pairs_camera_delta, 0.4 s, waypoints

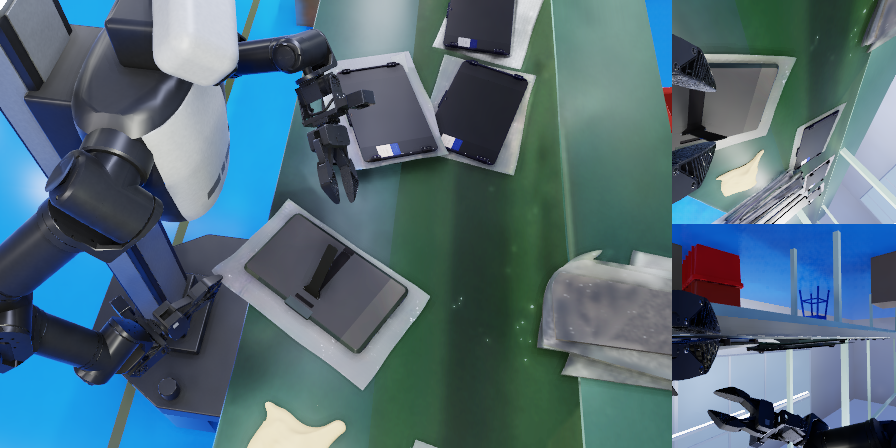R -272 129 1379, 68 -62 39, 1 -53 -85, 3. L 18 -54 1306, 24 97 -7, -60 9 -80, 49. Camera 1242, 0 -53 -85

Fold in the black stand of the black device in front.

R: position x=+22 y=-14 z=+8 rotation rx=+0.0 ry=+2.0 rz=+2.4 grip=-3 | L: position x=+0 y=+0 z=+0 grip=-1
